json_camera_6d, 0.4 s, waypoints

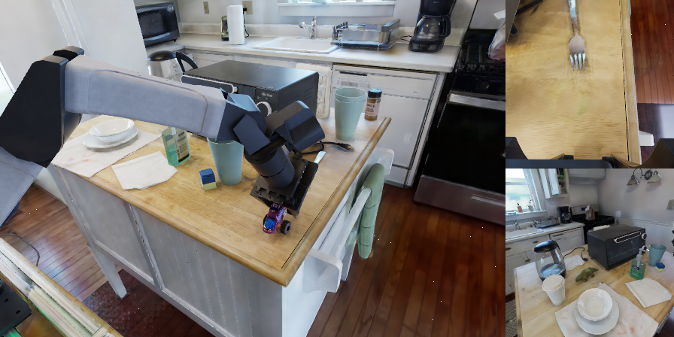R 63 85 585, 36 41 84, 83 26 -49, 53. Camera 423, -5 -84 -54
{"arm": {"position": [0.063, 0.085, 0.585], "rotation": [0.422, -0.873, 0.246, 0.831, 0.264, -0.490], "gripper": 0.053}}

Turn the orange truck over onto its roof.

{"arm": {"position": [0.079, 0.080, 0.604], "rotation": [0.440, -0.861, 0.255, 0.822, 0.272, -0.500], "gripper": 0.048}}
